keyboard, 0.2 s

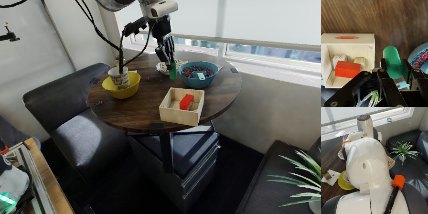R 10 246 575, 17 99 -3, 34 -3 94, 28. Camera 393, -7 61 79, 99 12 0

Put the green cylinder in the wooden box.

> d4 f1 s28 e2 x28
